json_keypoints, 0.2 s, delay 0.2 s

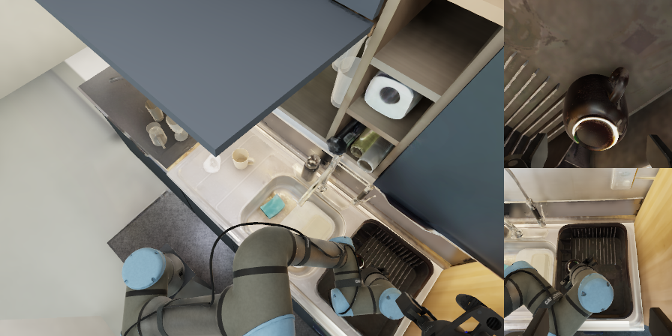R 375 -315 612, 46 2 -89, 0 -100 -1, 88. L 519 -242 133, 35 24 -91, -68 73 -6, 87. Camera 133 -41 1290, 32 30 -90, 68 -73 0
{"right": {"points": [319.4, -316.8, 718.7, 374.4, -261.2, 613.0, 374.8, -368.8, 611.4]}, "left": {"points": [477.8, -271.2, 242.0, 483.2, -202.7, 130.0, 555.6, -281.1, 136.6]}}

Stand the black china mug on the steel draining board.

{"left": {"points": [483.4, -265.6, 218.7, 489.8, -196.5, 107.0, 563.3, -274.7, 114.6]}}
